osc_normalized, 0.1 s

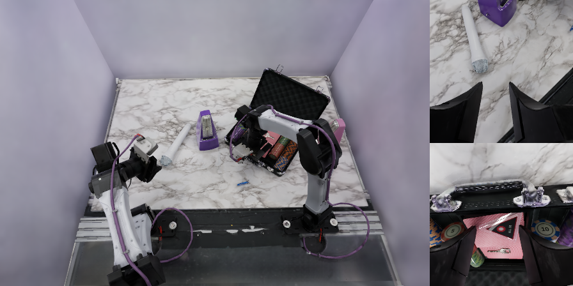R 314 -133 39, -8 -2 -100, 69 72 -7, 64. L 185 263 180, 63 -57 -53, -67 -74 0, 39. Camera -171 60 941, 50 -1 -87, -2 -100 0

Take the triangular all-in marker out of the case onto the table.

[0.000, 0.000, 0.000, 0.001, 0.003, 0.003, -0.38, 0.000, 0.000, 0.000, 0.000, 0.000, 0.000, 0.05]
